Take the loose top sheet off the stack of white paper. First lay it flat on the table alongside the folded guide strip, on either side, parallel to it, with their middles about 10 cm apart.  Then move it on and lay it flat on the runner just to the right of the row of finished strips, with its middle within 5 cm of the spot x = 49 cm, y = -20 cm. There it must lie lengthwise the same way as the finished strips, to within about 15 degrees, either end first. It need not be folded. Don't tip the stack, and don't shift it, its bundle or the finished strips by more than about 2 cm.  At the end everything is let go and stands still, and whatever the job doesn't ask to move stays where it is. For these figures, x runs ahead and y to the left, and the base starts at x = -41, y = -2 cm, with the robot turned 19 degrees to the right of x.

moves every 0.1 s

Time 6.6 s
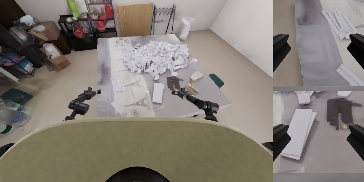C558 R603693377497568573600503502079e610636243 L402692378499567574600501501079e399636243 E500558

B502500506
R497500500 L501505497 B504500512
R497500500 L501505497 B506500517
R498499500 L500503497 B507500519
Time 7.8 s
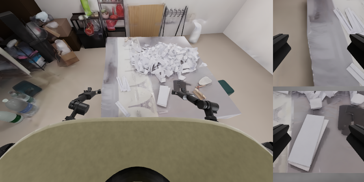C558 R599696376496568573600503504079e607638242 L398694375498567574600501503079e396639240 E500558

B508500522
B508500521
B507500521
B507500521
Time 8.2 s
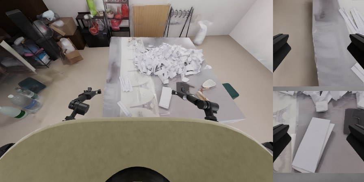C559 R596693369496568573600503503079e604635234 L395691368498567574600500502079e393635233 E500558

B507500522
B508501522
B508501521
B508501521
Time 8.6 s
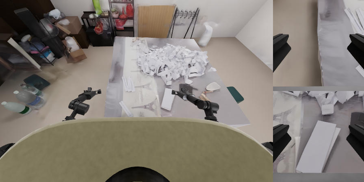C558 R602692368496568573600503503079e609634234 L401691368498567574600500502079e398635233 E500558

B508501521
B508500522
B508500522
B508500522
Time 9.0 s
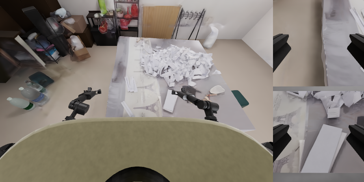C558 R601699368496568573600503503079e608641234 L400698369498567574600500502079e397642233 E500558

B508501522
B508501521
B508501521
B508501521
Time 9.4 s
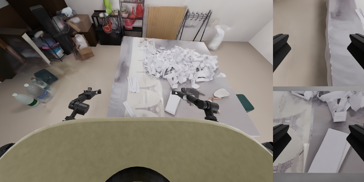C558 R600693375496568573600503503079e608635240 L399692373498567574600500502079e397636238 E500558

B508501521
B508501521
B508500522
B508500522
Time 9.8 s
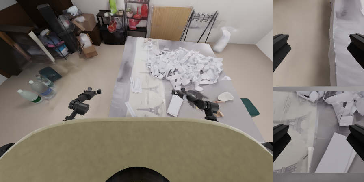C559 R599695370497568573600503502079e606638236 L398694372499567574600500501079e395638236 E500558

B508500522
B508501522
B508501521
B508501521
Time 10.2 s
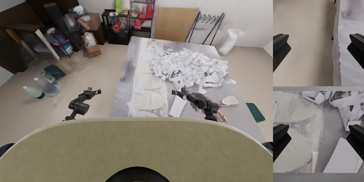C558 R603693373497568573600503501079e609636238 L402692376500567574600500500079e397636241 E500558

B508501521
B508500521
B508500522
B508500522
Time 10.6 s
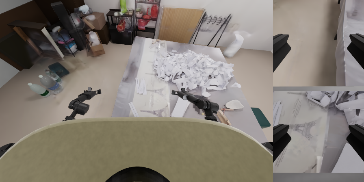C558 R599693371496568573600503503079e607636237 L398692371498567574600500502079e395636236 E500558

B508501522
B508501521
B508501521
B509500521
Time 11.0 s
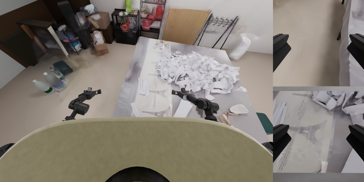C558 R599692375496568573600503503079e606635241 L398691375498567574600500502079e395635240 E500558

B509500522
B509500522
B508500522
B508501521
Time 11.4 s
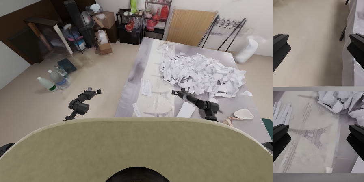C558 R599692373497568573600503502079e606635239 L398691375499567574600500501079e394635239 E500558

B508501521
B508501521
B508500521
B508500522
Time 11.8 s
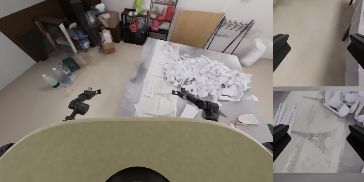C558 R599694373496568573600503503079e607637239 L398693372498567574600500502079e395637237 E500558

B508500522
B508500522
B508501522
B508501521
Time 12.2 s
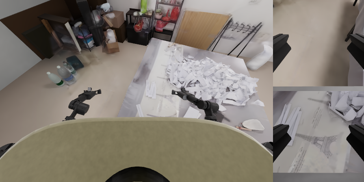C558 R597689371496568573600503503079e604632236 L396688371499567574600500502079e393632236 E500558

B508501521
B508500521
B509500521
B509500521
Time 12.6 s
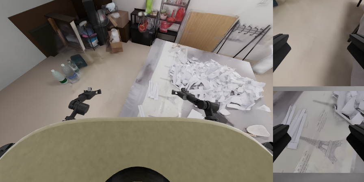C558 R597694370497568573600503502079e603637236 L396693373499567574600500501079e392637238 E500558

B509500521
B508500522
B508500522
B508500522
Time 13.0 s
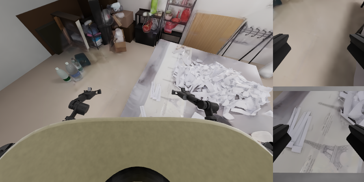C558 R601694374496568573600503502079e608636239 L400693374499567574600500501079e397637239 E500558

B508501521
B508501521
B508501521
B508500521
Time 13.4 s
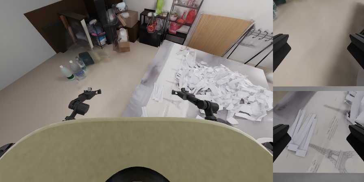C557 R602688375497568573600503501079e608630241 L401686378500567574600500500079e396631243 E500558

B509500522
B509500522
B509500522
B508500521
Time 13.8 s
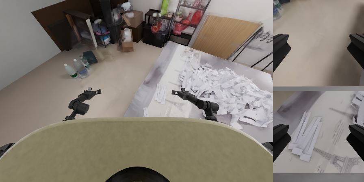C559 R597695368496568573600503502079e604638234 L396694369499567574600500501079e393638234 E500558

B508500521
B508500521
B508500521
B508500522
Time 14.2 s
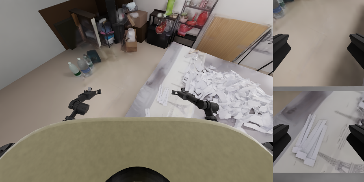C559 R597695368496568573600503502079e604638234 L396694369499567574600500501079e393638234 E500558

B508500522
B508500522
B507500516
B505500510
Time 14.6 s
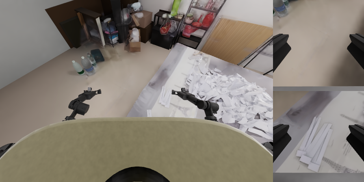C558 R600694374496568573600503503079e608636240 L399693374498567574600500502079e397637238 E500558

B503500505
hold
hold
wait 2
R503504496499501500500e501500498
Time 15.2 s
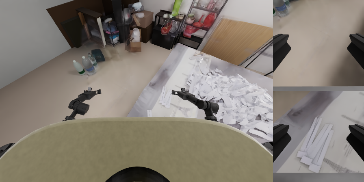C558 R600694374496568573600503503079e608636239 L399693374498567574600500502079e397637238 E500558

R512513487497504502500e504500493
R524525476495509503500e507499486
R535535463492513504500e510499480
R543542451490516504500e513497476
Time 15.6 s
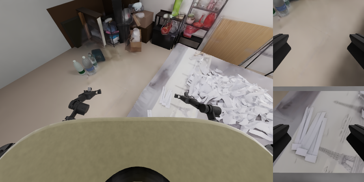C558 R611704363503574568599508487079e612636234 L399693374498567574600500502079e397637238 E500558

R551545442490519503500e515496471
R557545433489520503500e516494469
R560542428490521502500e517492468
R561537425491523501500e518490467
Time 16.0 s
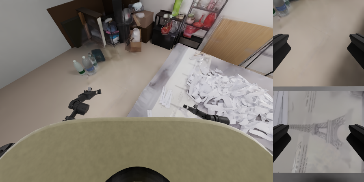C558 R635722335518583553589509455079e618633221 L399693374498567574600500502079e397637238 E500558

R559531424492522500500e517488469
R557524427493521499500e517487471
R552518432494519499500e515487474
R546512440495516498500e513488478
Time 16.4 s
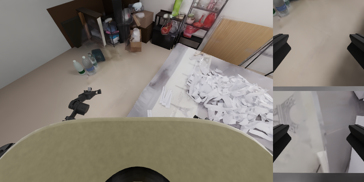C558 R658732307532587537571504430079e625628210 L399693374498567574600500502079e397637238 E500558

R538508450497514498500e511489482
R528504464498510498500e509491487
R516502479498505499500e505495493
R507501491e502498497
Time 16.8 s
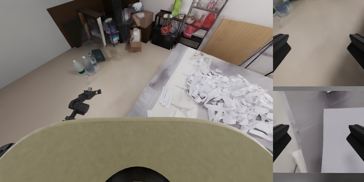C558 R668734294538587530562500421079e628625205 L399693374498567574600500502079e397637238 E500558

R502500498
hold
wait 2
R499501499500500500460
R498502498500500501460
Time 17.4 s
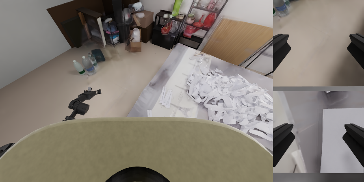C558 R668734293538588530562500421061e628625205 L399693374498567574600500502079e397637238 E500558

R498502498499500501460
R498503497499501501479
R498503498
R498502498499500501505
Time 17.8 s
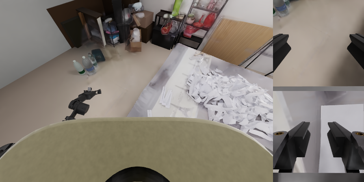C558 R668735291537588528561500421028e628625205 L399693374498567574600500502079e397637238 E500558

R498502498
R498503498499500501500
R498503497499501502500
R499501498
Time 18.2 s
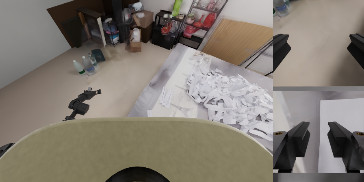C558 R667736290536589527561500420028e629625205 L399693374498567574600500502079e397637238 E500558

R499501499
R498503498499500501500
R498503498
R498502498499500501500
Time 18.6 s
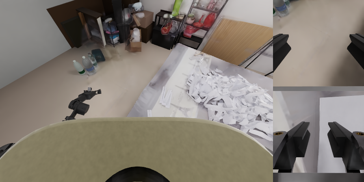C558 R666737289535590526560500420028e629625205 L399693374498567574600500502079e397637238 E500558

R498503498499500502500
R498503498
R499502498499501501500
R498502498
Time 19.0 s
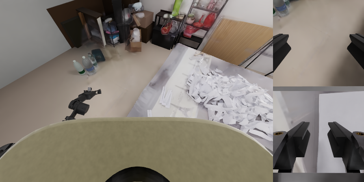C558 R666738288533591524560500420028e630625206 L399693374498567574600500502079e397637238 E500558

R498503498499500501500
R499502498
R499502499500500501500
R498503498499501501500
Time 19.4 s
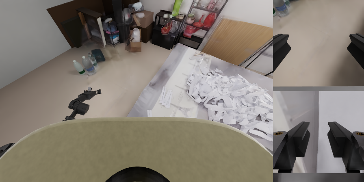C558 R665739287532592523560500420028e631625206 L399693374498567574600500502079e397637238 E500558

R498503498499501502500
R498502499
R499502498499500501500
R499503498
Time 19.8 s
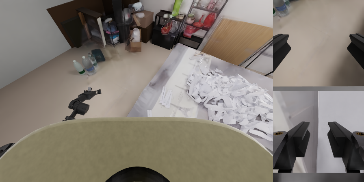C558 R664740286530593522559500419028e631625207 L399693374498567574600500502079e397637238 E500558

R498503498499500501500
R498503498
R498503498499501502500
R499502498
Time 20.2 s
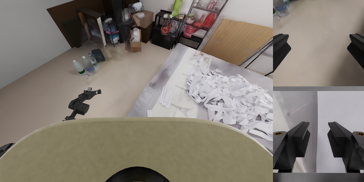C558 R663742286528594520559500419028e632625207 L399693374498567574600500502079e397637238 E500558

R499501499
R498502498499500501500
R498503498
R499503499
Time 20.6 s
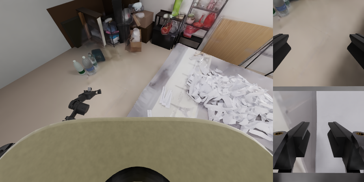C558 R663743285527594519559499419028e632625208 L399693374498567574600500502079e397637238 E500558

R499503498499500501500
R498503498499501502500
R498503499
R498503498499500501500
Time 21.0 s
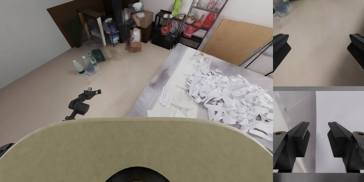C558 R662744284526595518558500419028e632625208 L399693374498567574600500502079e397637238 E500558

R498502498
R499502499499500501500
R499502499
R499502499499501502500
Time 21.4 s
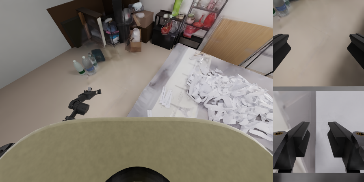C558 R662745283524596517558499419028e633625209 L399693374498567574600500502079e397637238 E500558

R498503498
R499503498
R498503498499500501500
R498503498
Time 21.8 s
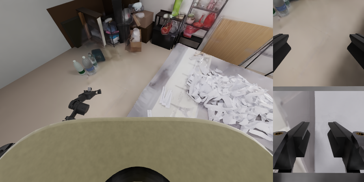C558 R661746282523596515558499418028e633625210 L399693374498567574600500502079e397637238 E500558

R498503499499500502500
R499503498
R499502499
R499502499500501501500
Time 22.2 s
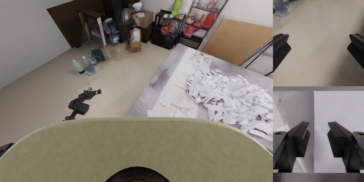C558 R660747282521597514557500418028e634625210 L399693374498567574600500502079e397637238 E500558

R499502498
R498503499499500501500
R498503498
R498503499499501501500
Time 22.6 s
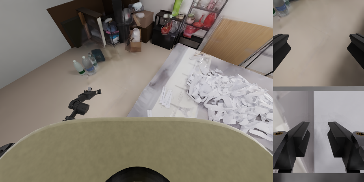C558 R660748281520597513557500418028e634625211 L399693374498567574600500502079e397637238 E500558

R499503498499501502500
R498503499
R499503498499500501500
R499503498
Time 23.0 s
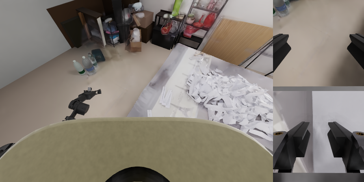C558 R659750280518598512557500418028e634625212 L399693374498567574600500502079e397637238 E500558

R498503499499500501500
R499502499
R500502500
R500503500
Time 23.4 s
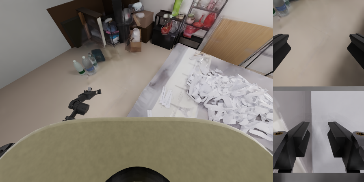C558 R659751280517598511557499418028e634625213 L399693374498567574600500502079e397637238 E500558

R500503500
R500503500
R500504500
R500504501
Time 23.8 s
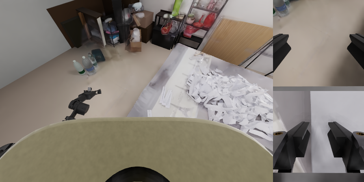C558 R659752280517598511557499418028e634626214 L399693374498567574600500502079e397637238 E500558

R500500500
R500500500
hold
hold
R500499500500500500494
